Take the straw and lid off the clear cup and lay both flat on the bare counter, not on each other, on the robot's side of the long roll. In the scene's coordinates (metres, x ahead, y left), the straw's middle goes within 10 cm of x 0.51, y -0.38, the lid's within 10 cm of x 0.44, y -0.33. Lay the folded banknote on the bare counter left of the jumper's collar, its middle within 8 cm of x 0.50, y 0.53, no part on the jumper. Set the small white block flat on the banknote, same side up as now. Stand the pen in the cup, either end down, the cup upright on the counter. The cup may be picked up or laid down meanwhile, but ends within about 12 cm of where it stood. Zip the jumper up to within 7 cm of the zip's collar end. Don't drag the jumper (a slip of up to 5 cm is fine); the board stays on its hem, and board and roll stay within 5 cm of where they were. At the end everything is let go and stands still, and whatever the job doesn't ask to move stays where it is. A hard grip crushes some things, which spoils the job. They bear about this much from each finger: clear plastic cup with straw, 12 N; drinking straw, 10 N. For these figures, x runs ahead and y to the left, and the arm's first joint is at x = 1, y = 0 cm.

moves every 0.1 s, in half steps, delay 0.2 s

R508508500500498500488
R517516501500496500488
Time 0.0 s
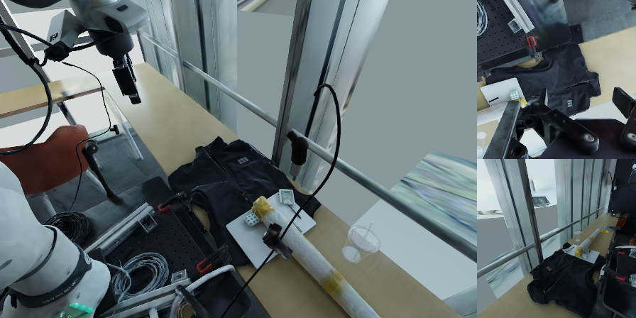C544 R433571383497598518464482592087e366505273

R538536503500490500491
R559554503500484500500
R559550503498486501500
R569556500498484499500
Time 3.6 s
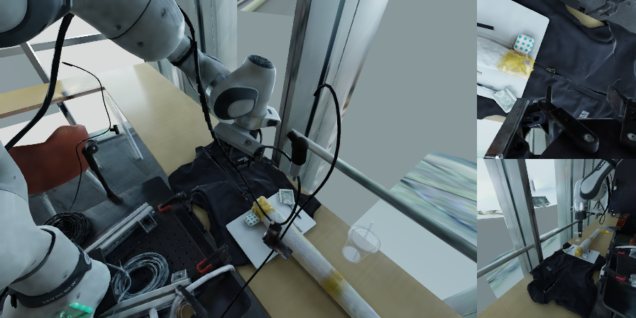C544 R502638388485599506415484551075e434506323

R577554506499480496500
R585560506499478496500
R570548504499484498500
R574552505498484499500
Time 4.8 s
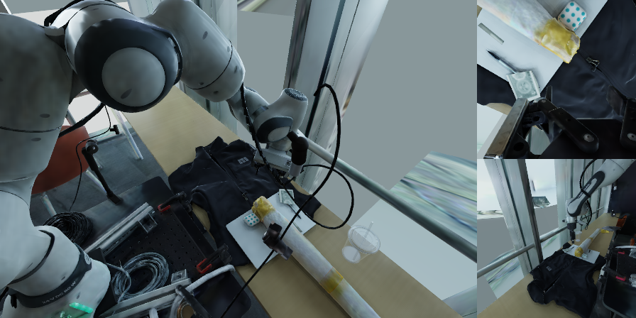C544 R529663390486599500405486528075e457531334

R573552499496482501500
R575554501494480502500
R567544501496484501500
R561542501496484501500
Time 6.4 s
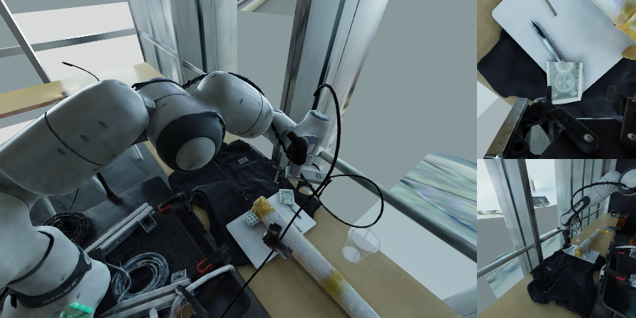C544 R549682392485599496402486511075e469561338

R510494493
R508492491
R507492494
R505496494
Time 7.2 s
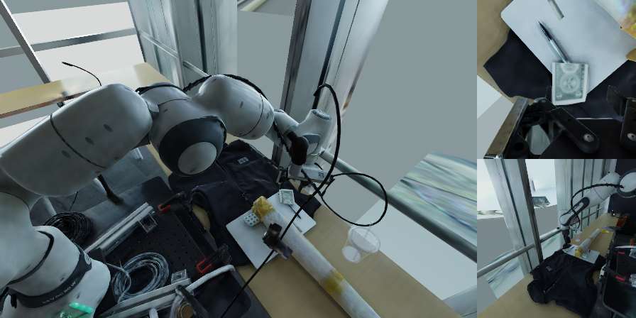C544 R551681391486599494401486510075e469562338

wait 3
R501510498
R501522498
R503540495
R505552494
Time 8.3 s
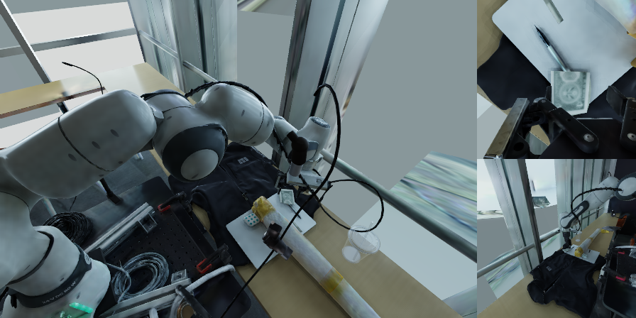C544 R549689389483598493402484510075e470567338

R512528507505500494500
R512522507505500494500
R511522507505500494500
R509522508
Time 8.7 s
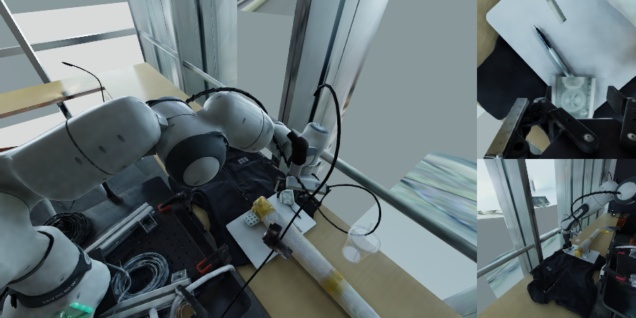C544 R549693389484598493402484510075e470570338

R509522508
R509516508
R509512508
R509508508
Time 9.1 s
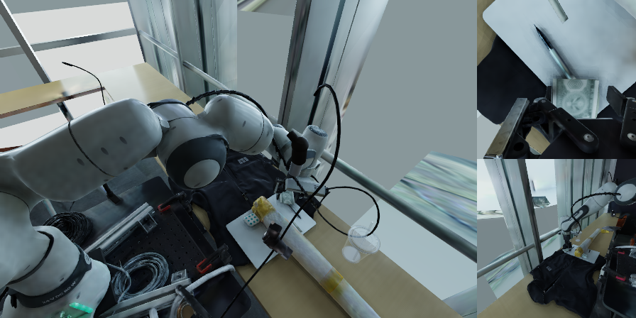C544 R549695389484598493402485509075e470572338

R509506510
R509504510
R509504508
R506504507
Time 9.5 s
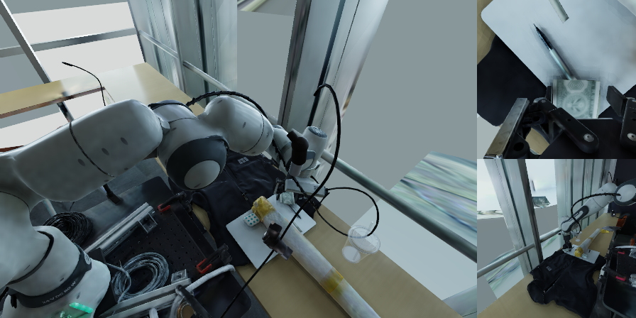C544 R549695389484599493402485509075e470572338

R504504505
R501504504
hold
hold
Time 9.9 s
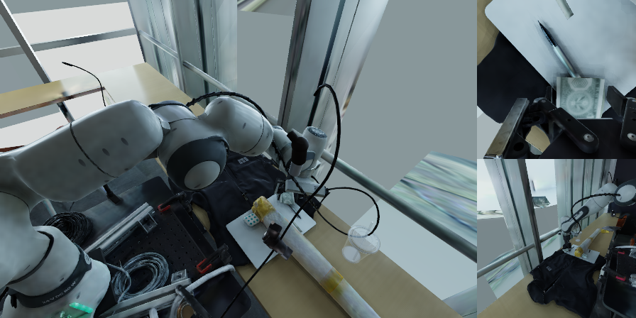C544 R550696389486599494401487509075e470573338

hold
hold
R499500502501500502472
R498500501501500502472
R498500499501500502475
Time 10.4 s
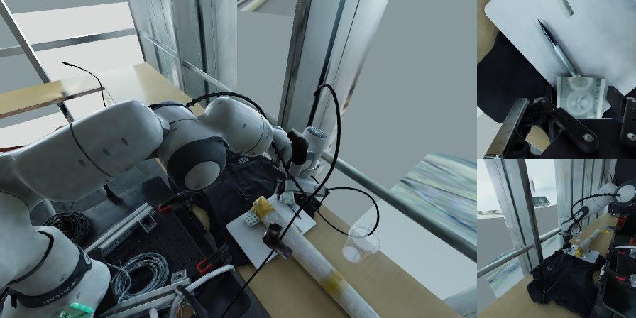C544 R550696390486599495401487509072e470573338

R495502497499500502485
R493504498499500502488
R493502498499500502488
R493492498499500502488
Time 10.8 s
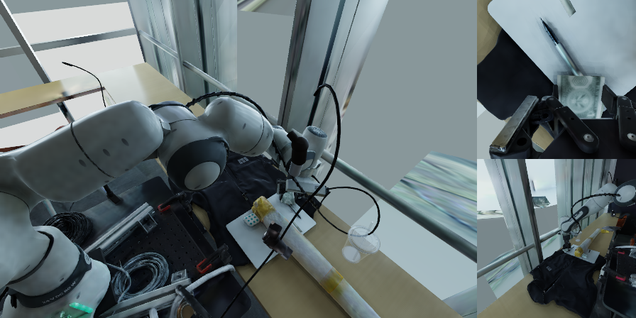C544 R551696390487599495401487509060e470572338

R493480498
R482456503
R472432510
R445410527
R423392535
R406398540
R397414539496504499490
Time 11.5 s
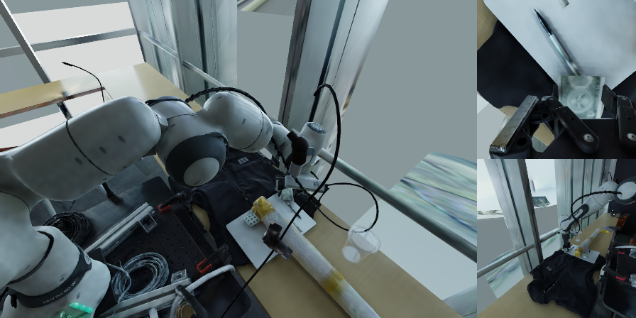C544 R546688396485599497401485507060e468565340

R397430533495504497490
R400450528496504495490
R402460527496506495490
R404464526498506492490
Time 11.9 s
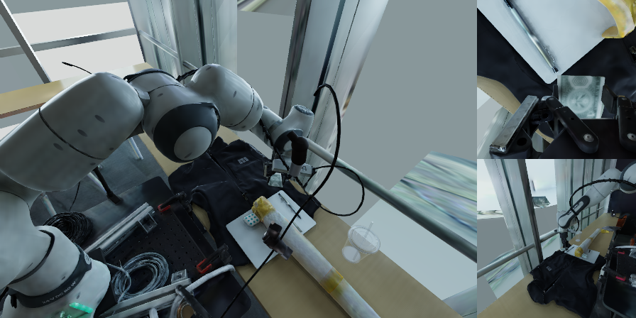C544 R534681404484599496401484507060e464555342

R406468528498506492490
R409472529498506492490
R409474529498504492490
R436474515498504492490
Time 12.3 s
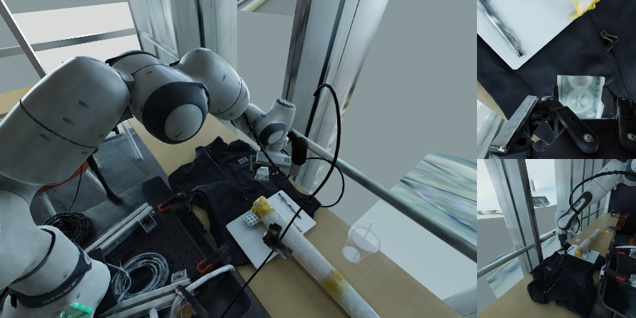C544 R519680413484599496401485507060e459548346

R437474514499506490490
R436474517499506490490
R426476524499506490490
R442476515499504490490
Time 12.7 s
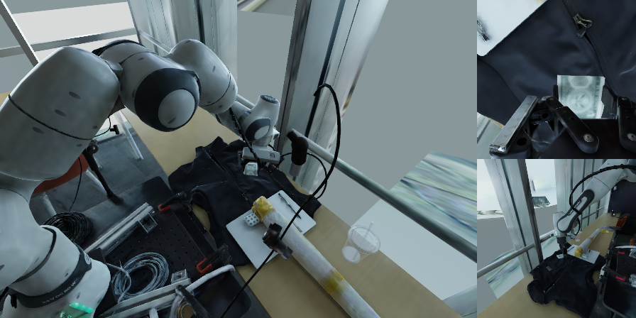C544 R510680417485599496401486507060e456545348

R439476518499504490490
R435476519499506490490
R428476525499506490490
R444474516500506492490
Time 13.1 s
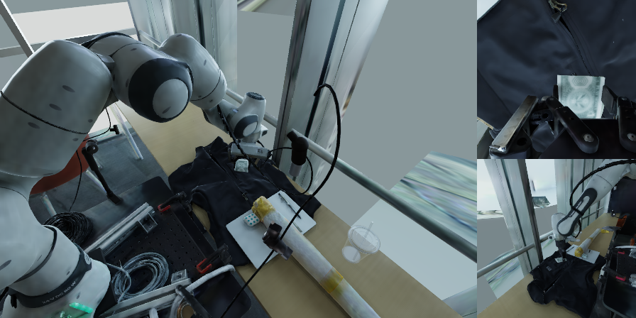C544 R500680423487599496401487506060e452543351

R441474519501506489490
R439474520501506489490
R430476525501506489490
R444476516500506492490
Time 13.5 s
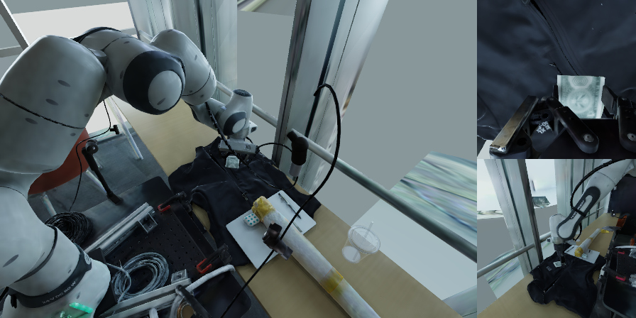C544 R489681430489599497401489507060e447541354

R443476519500504492490
R442476521501506489490
R433478528501506489490
R449478519501506489490
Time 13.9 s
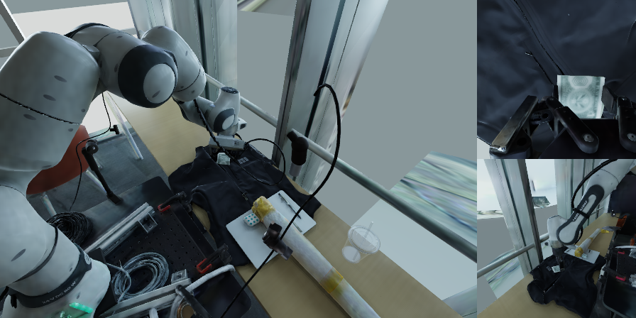C544 R480681435489599497401490506060e443540357

R444476521502504491490
R444476523502506491490
R435476528501506489490
R451478519502506491490
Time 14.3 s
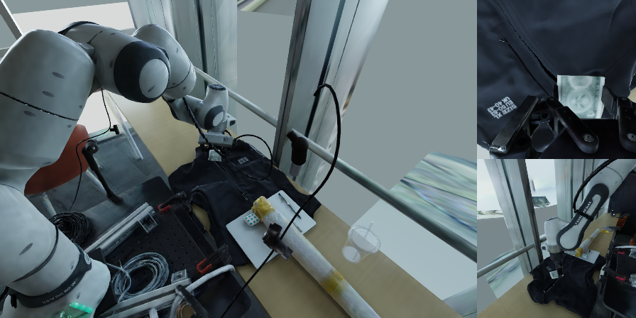C544 R469681441491600497401491506060e438540360

R446478522501506489490
R445480525503506489490
R438480531503506489490
R456482521503506491490
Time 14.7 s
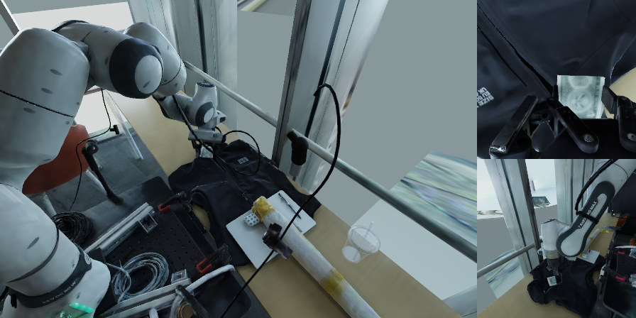C544 R460680446492600498401492506060e434540362

R453484524502504491490
R452484529501506489490
R444486537503506489490
R459486531503506489490
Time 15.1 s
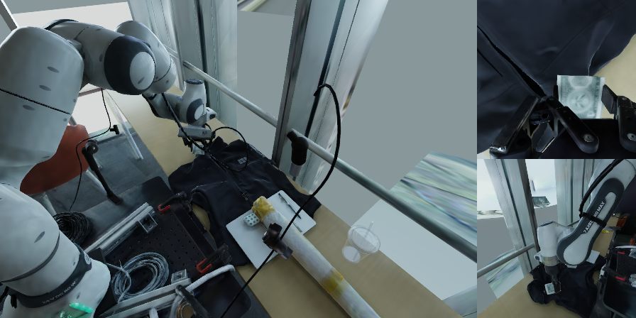C544 R450680451493600498400493506060e430540364

R456492536503506489490
R458496540503506489490
R450500548503506489490
R443512552503504489490
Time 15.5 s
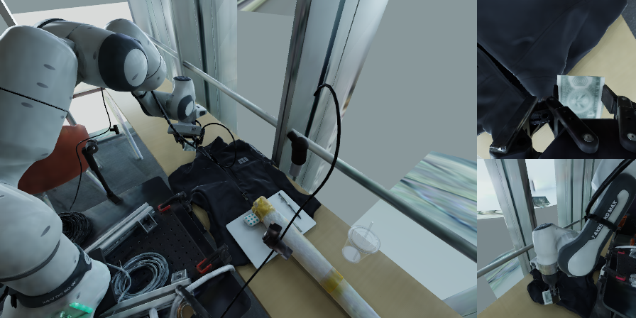C544 R439679456495600499400495506060e424541367

R441520555503504489490
R445528554501506489490
R453540552502506491490
R459548552500506492490
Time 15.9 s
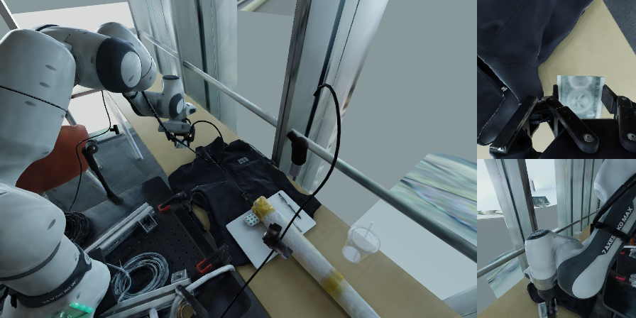C544 R427682463496600500400496506060e419545370

R468550547500506492490
R478548540500506492490
R487544533500504492490
R493536527500504492490
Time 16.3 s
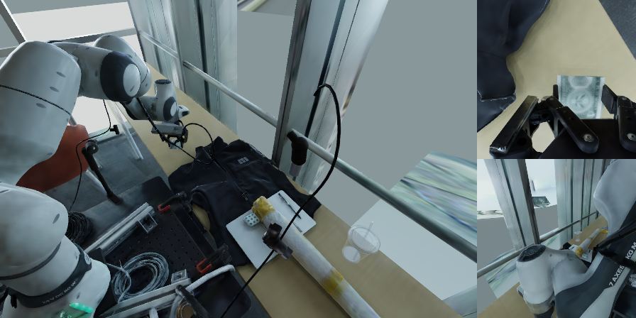C544 R418691470496600501400496506060e415554374

R502520520497504490490
R509516516497504490490
R512512511497504490490
R513512509500504492490
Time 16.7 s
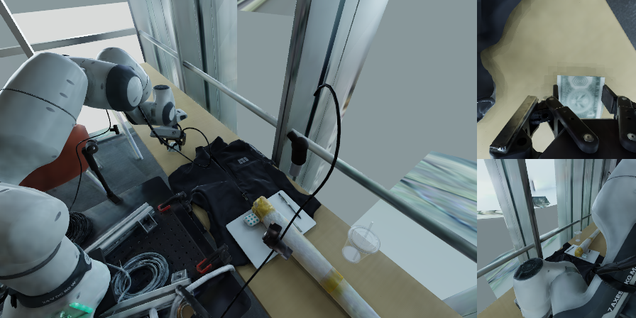C544 R416696472496600501400496506060e413560376

R514508506500506492490
R514508504500504492490
R514508506500504492490
R514506506500504492490
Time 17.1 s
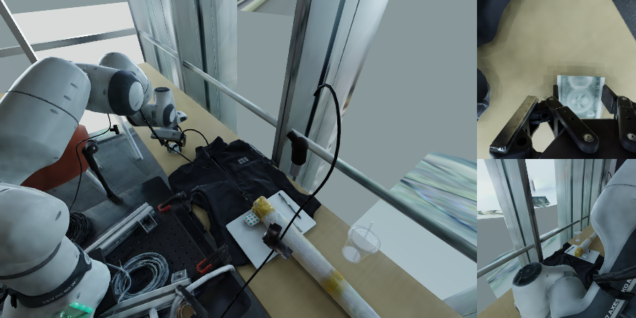C544 R416698472496600500400496507060e413563377

R514506506500504492490
R514504506500504492490
R512498505500504492490
R512494505500504492490
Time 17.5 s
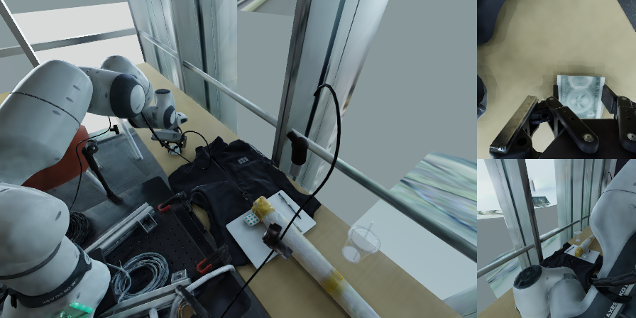C544 R416701472496600500400496507060e413565377

R512492505500504492490
R512490505500504492490
R514490504500504492490
R511492503500502492490
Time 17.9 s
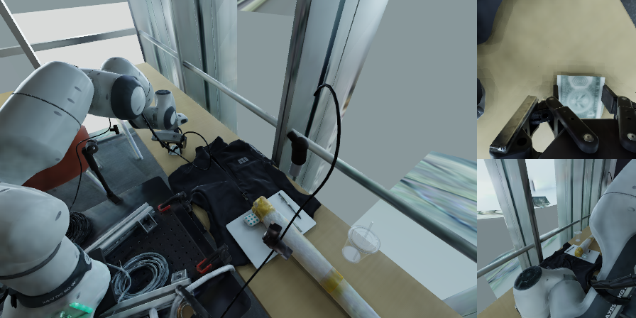C544 R416701473497600500400496507060e413566377

R506494500
R503494497
R501496496
R503496495
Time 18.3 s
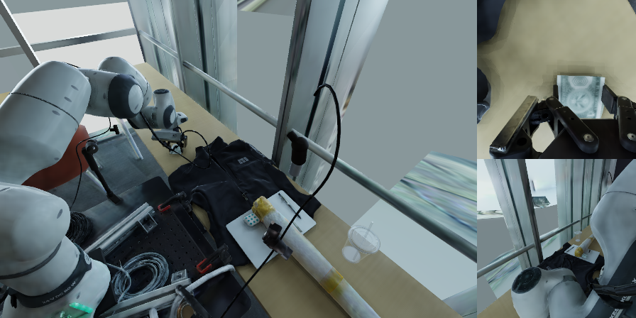C544 R417701473500600501400500508060e411566377

R503496495
R501496496
R499496496
R499494496
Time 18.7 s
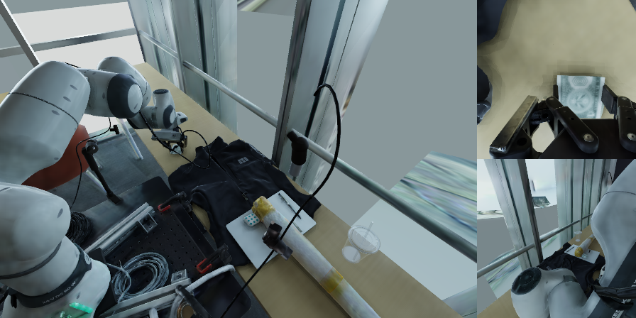C544 R418700473501600500400501508060e411566377

R499496496
R499496496
R499498496
R499500496
R499500496
R499500496
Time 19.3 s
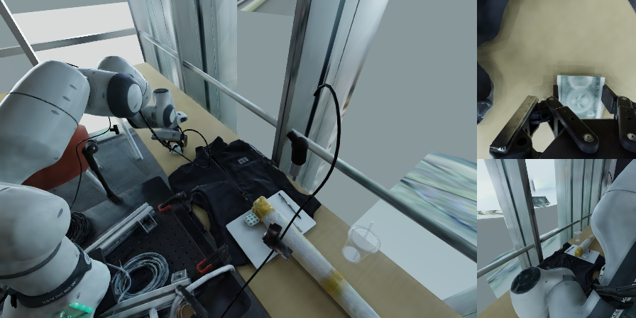C544 R418700473501600500400501508060e411565377

hold
hold
hold
hold
hold
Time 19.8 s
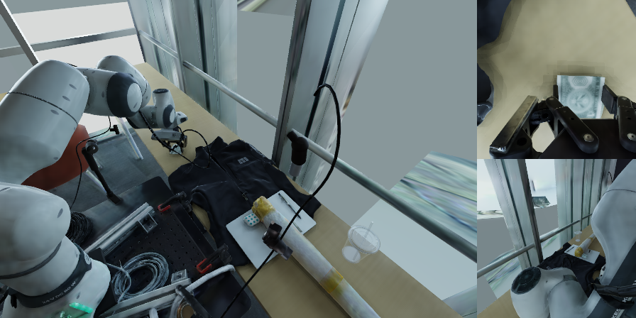C544 R417700473501600500400501508060e411565377

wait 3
R498500501501500502514
R498500501501500502514
R499488502500500500514
R501476502500500500506
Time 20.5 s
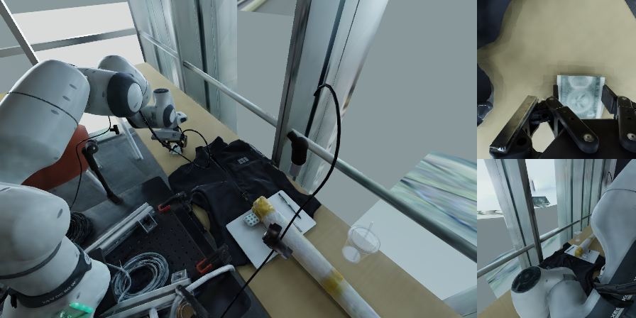C544 R417700473500600500400500508068e411564377

R507450494
R514426483
R531410457
R550400435
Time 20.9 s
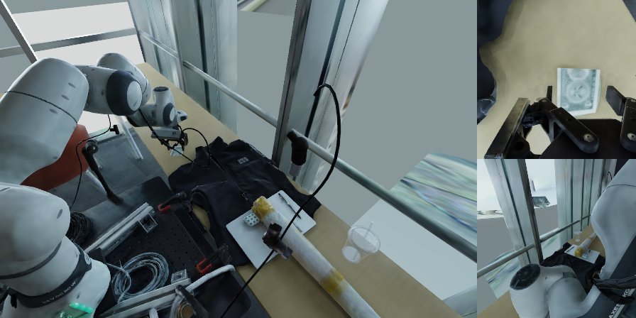C544 R418696473500600501400500509074e412560376

R559414418
R562430413
R558446414500502500500
R539466434
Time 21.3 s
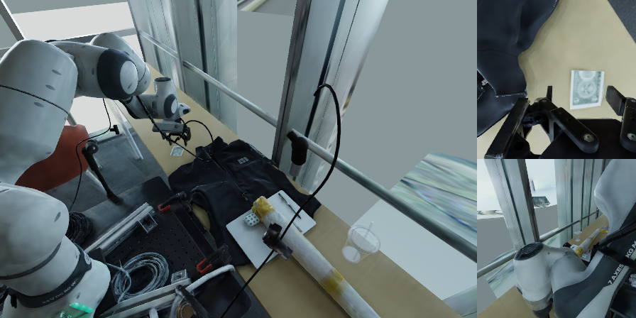C544 R428682464500600499400500509074e416546371

R538474439504506501500
R540478438506510500500
R551478433506514498500
R541480448506512498500
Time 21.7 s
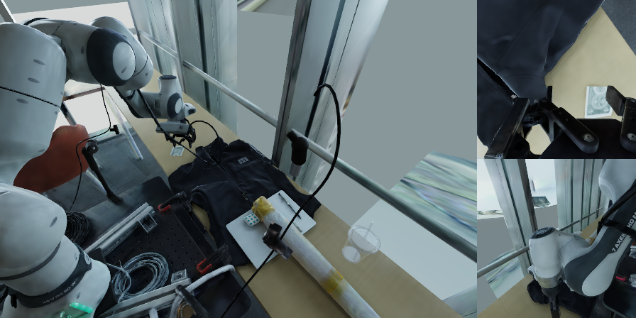C544 R433679455500600498401500511074e419538367

R547482447506518498500
R551484445508522498500
R558488437507528496500
R550490450506526498500
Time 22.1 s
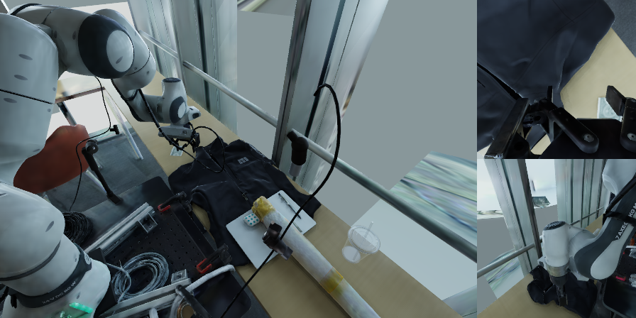C544 R440677445500600499401500517074e422532363

R551490447506528498500
R551490447508532498500
R558490441510536497500
R547490455508530498500
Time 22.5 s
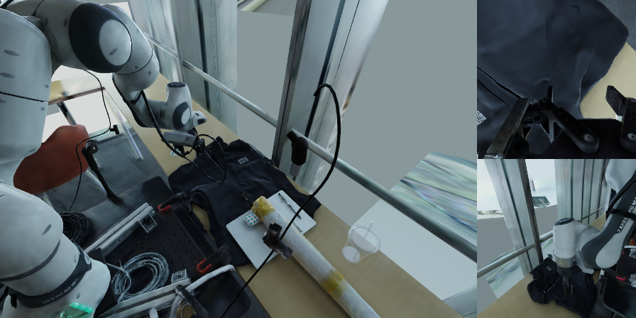C544 R447677435501600500404501527074e424528359

R550488452508530498500
R554488451508532498500
R563488444508536498500
R552488457508530498500
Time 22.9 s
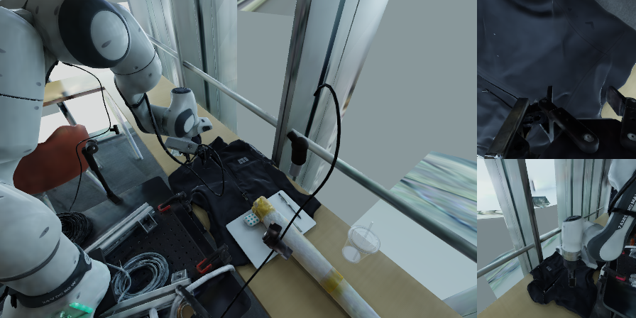C544 R455677425502600501408501540074e426524355

R555488454508530498500
R557488452509532495500
R563488446509536495500
R555490459507530496500
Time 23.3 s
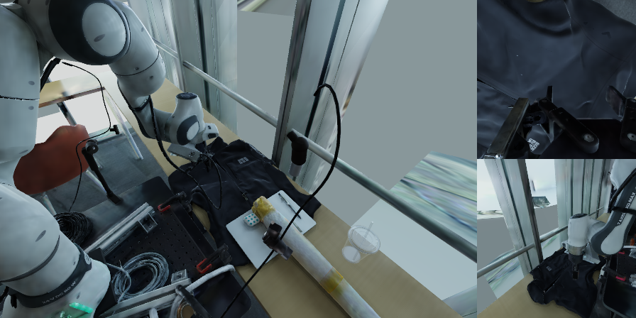C544 R461677416503600501413502549074e428522352

R558488456508530498500
R562488455507532496500
R570488446509536495500
R558488458509530495500
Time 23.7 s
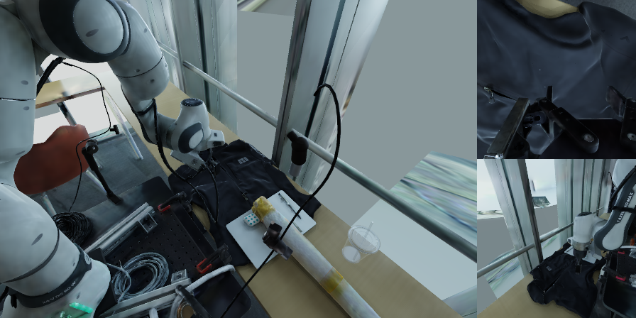C544 R468677407503600502420502559074e430520349

R560488455509530495500
R563488452507532496500
R570488446507536496500
R561488459507530496500
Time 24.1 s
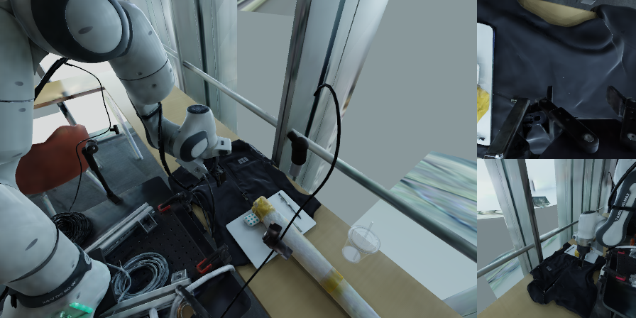C544 R475677397505600503427501569074e433519345

R565488458507530494500
R567490453507530494500
R573492445508532493500
R565492458507526494500
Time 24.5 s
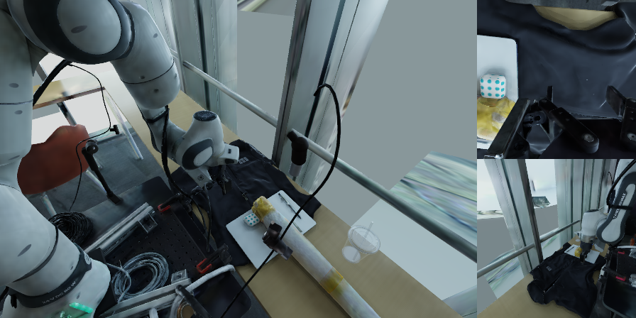C544 R482676388506600503436501577074e436518342

R568496455507522496500
R570500454507518496500
R573502449507516496500
R565502460507514494500
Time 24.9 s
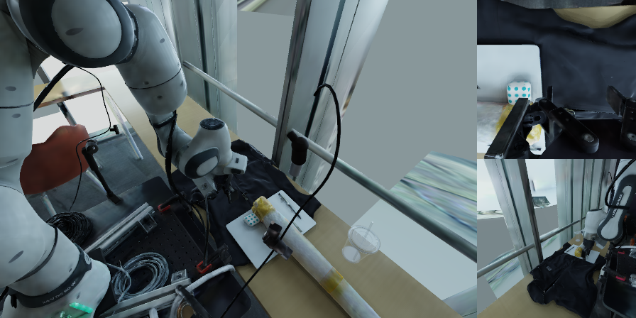C544 R489677379507600503445501583074e440517339

R561506465505510494500
R553508476505506496500
R549510483505504496500
R550512485505504496500
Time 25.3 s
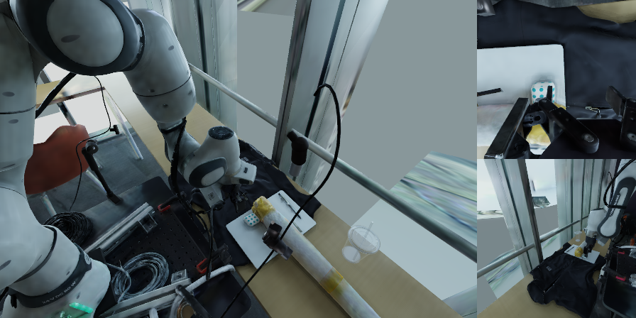C544 R496677370507600504448501585074e444517334

R547514488505504494500
R544516493505504494500
R541516498503504495500
R539516499503502495500
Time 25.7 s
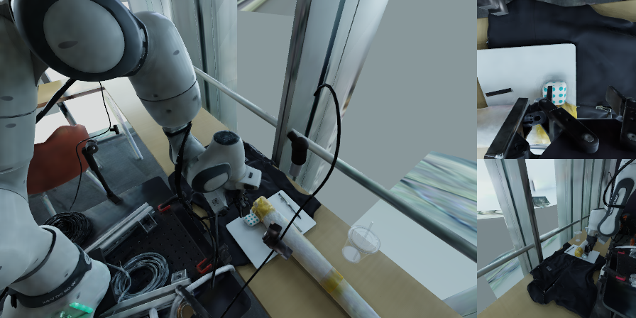C544 R498677366507600504449500586074e446518332

R542516500503502495500
R546516499505502494500
R544514502505502494500
R542514506505502494500
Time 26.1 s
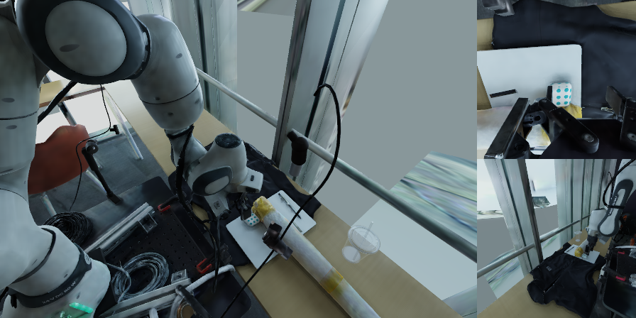C544 R499678364507600504448500586074e447518331

R536512510503504495500
R534512515503504495500
R534510515503502495500
R534510515503502495500
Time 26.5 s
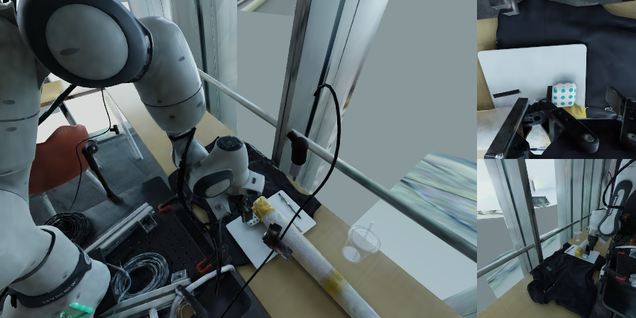C544 R500678363507600504449500586074e448519331

R531512514
R521510508
R514508504
R506504500
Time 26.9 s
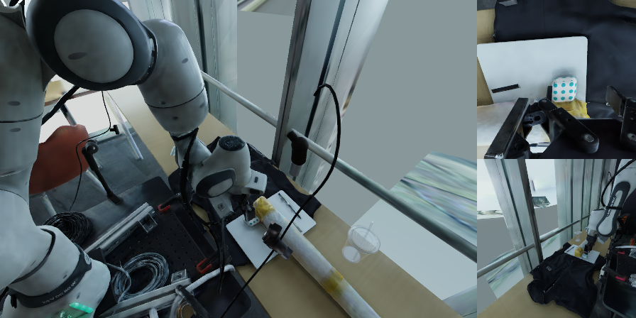C544 R504680365509599505449500586074e449520332

hold
R499496498
R497494497
R497494497
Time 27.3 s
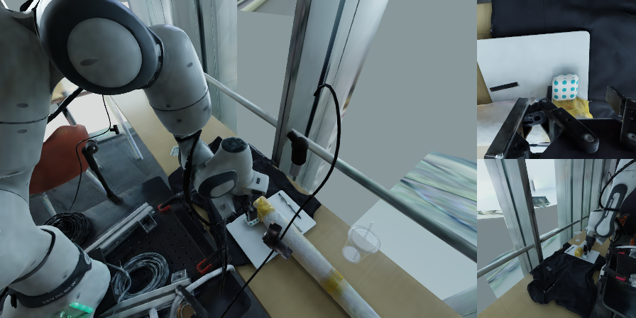C544 R505681365509599505449500586074e450521332

R497494497
R497494497
R497494497
R497494497
R496494499
R496494499
R496494499
R496496499
R496496499
R498498499
hold
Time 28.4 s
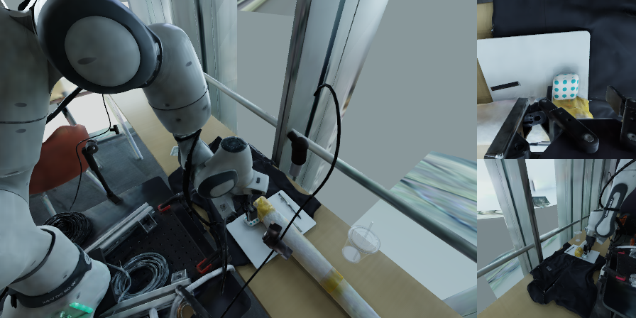C544 R504680365509599505449500586074e449521332

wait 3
R504508501
R510516499
R522532498
R535548498
R533548499
